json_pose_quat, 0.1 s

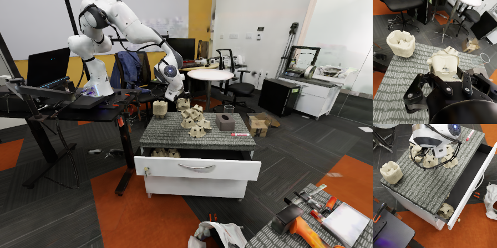R 598 8 197, 2 69 -72, 96 19 21, 72. Camera 817 -1062 598, -15 87 -47, 99 17 0
{"arm": {"position": [0.598, 0.008, 0.197], "rotation": [0.215, -0.558, -0.741, -0.307], "gripper": 0.072}}

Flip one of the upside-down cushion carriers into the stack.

{"arm": {"position": [0.589, 0.027, 0.195], "rotation": [0.301, -0.585, -0.658, -0.367], "gripper": 0.071}}
